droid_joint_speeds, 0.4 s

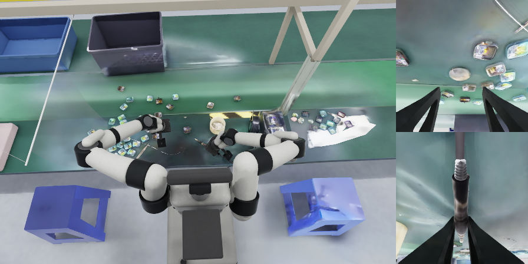R joints -51 52 -84 -115 -120 -37 -13, 329 -69 15, 25 33 -91, -79 61 0, 17. L joints -69 60 -86 -108 -60 -20 -45, 423 188 98, 36 4 -93, -10 100 0, 57. Camera -181 8 1202, 46 -1 -89, -5 -100 -1

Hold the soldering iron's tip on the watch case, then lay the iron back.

[-0.12, 0.07, 0.00, -0.10, 0.10, -0.05, 0.00, 0.95, 0.00, 0.00, 0.00, 0.00, -0.01, -0.01, 0.02, 0.35]
